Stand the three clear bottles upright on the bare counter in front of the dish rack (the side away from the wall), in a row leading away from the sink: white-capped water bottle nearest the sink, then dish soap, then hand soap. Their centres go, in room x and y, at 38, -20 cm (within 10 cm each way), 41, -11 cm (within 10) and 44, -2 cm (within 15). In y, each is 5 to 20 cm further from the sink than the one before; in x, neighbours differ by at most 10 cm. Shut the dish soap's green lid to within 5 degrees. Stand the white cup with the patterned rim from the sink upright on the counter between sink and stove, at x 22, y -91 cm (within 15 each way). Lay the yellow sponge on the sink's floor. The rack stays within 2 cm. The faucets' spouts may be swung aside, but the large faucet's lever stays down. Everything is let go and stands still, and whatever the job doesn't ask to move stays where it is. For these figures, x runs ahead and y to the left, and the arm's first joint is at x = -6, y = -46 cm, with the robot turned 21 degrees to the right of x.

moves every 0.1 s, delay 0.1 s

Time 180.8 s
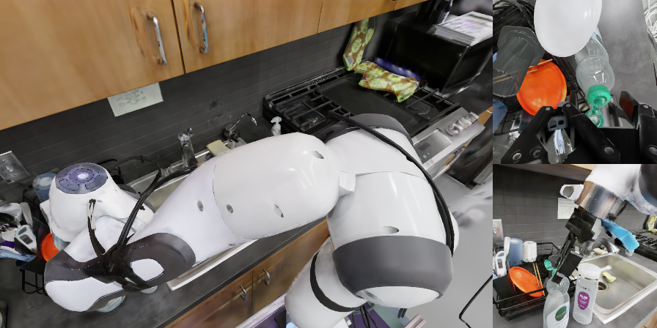C546 R405660313460592496507499400062e541567294

R501462499495522499500
R501474498493526498500
R501482498493528497505
R500484500493528497505
R500484501494529497505
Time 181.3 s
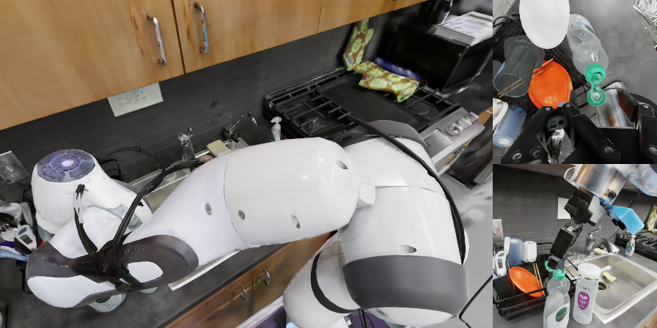C546 R404653313460592498482490402064e543567291

R500484502494529497500
R500484501494529496500
R500484501494529496500
R499483501494529497500
R498484501494529497500
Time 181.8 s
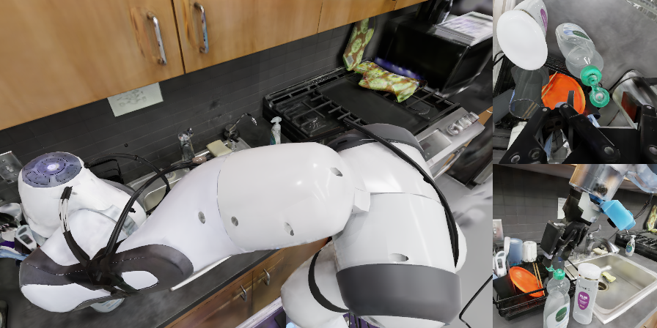C546 R404654313464593501450482415067e541567289

R498484502494530497500
R498484502494530496500
R498485501494530496506
R497485501494529497506
R497485501494529497511
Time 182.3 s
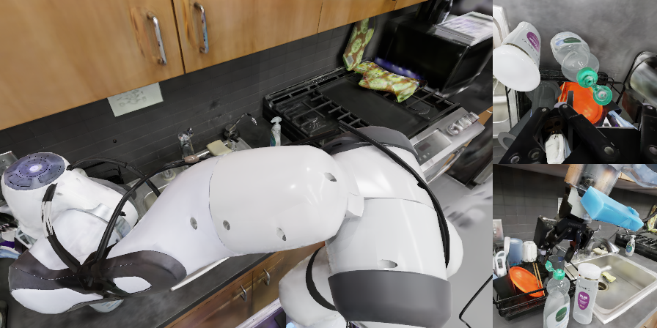C546 R404654313468595504424477439071e539568288

R497485501494529497506
R497485501494529496505
R497485501494530496500
R497486501493530497500
R496486501493530497500
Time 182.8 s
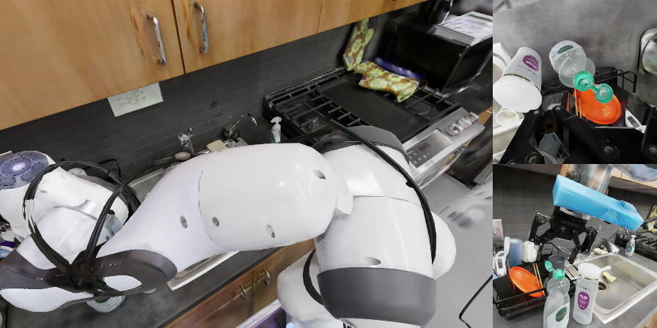C546 R404654313473596504408475470080e537568289

R497486502494529497500
R497486501494529496500
R497485501495527496500
R497485501496524497500
R498485501498517498500
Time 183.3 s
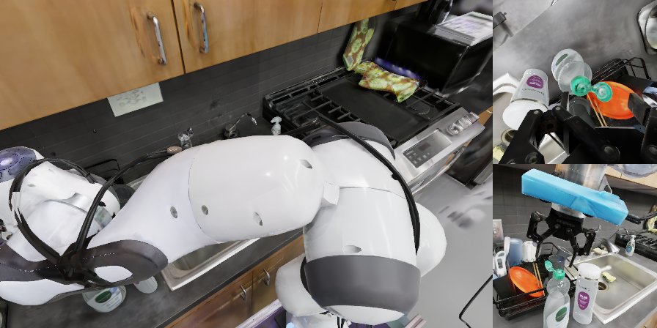C546 R403654313477597502403477504080e534568292

R499485502499511498500
R499485501501507498500e500499504
R499485501502505498500
R500486501502504499500
R500486500502504499500
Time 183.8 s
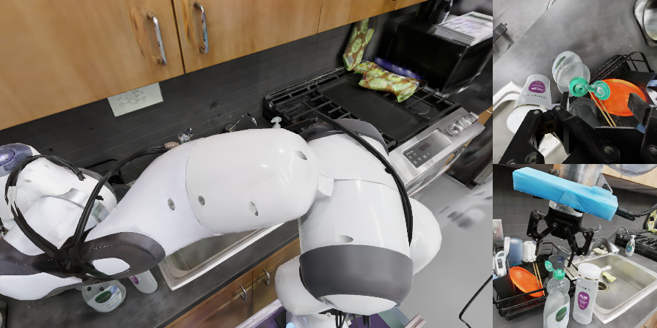C546 R403654313478598501403478513080e533568293

R500487499502503499500
R501491499
R501495499
hold
R502501502
